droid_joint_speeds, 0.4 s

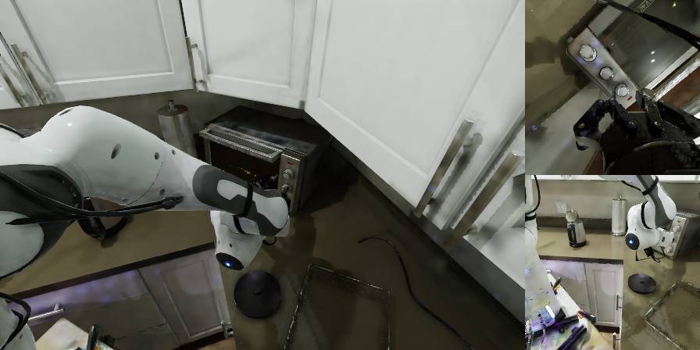R joints -20 11 -2 -130 151 130 -118, 676 -192 204, 100 1 -9, 5 74 67, 49. Camera 78 -391 726, 72 32 -61, 40 -91 0

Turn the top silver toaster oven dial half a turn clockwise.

[0.02, 0.00, -0.02, 0.00, 0.00, 0.00, 0.00, 0.44]
